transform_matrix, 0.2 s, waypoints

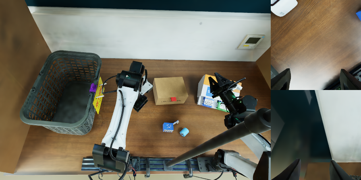R 356 -200 323, 90 40 17, 7 24 -97, 38. L 235 185 271, 19 -11 -98, -65 -76 -4, 63. Camera -119 211 940, 54 -3 -84, 0 -100 4
right matrix: 0.426 0.073 0.902 0.356 -0.886 0.236 0.400 -0.200 -0.183 -0.969 0.165 0.323; gripper: 0.038
left matrix: 0.738 -0.649 0.186 0.235 -0.640 -0.760 -0.112 0.185 0.214 -0.036 -0.976 0.271; gripper: 0.063

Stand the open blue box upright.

right matrix: 0.418 0.087 0.904 0.358 -0.891 0.235 0.389 -0.203 -0.178 -0.968 0.176 0.329
left matrix: 0.681 -0.716 0.151 0.245 -0.720 -0.693 -0.036 0.164 0.130 -0.084 -0.988 0.252; gripper: 0.071
